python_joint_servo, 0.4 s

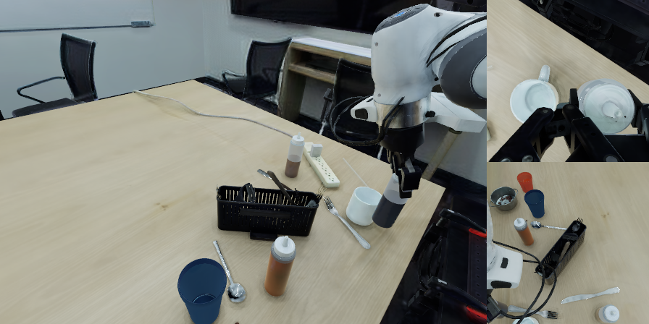R joints 3 -2 10 -148 -7 125 -10, 335 53 207, -34 -19 -92, -45 89 -1, 49. Camera 367 607 546, 48 -66 -58, -78 -62 5
arm.servo_j([0.050, -0.028, 0.170, -2.583, -0.116, 2.180, -0.182])
arm.gripper.move(0.049)

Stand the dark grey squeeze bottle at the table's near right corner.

arm.servo_j([-0.029, -0.222, 0.095, -2.729, -0.140, 2.156, -0.329])
arm.gripper.move(0.009)
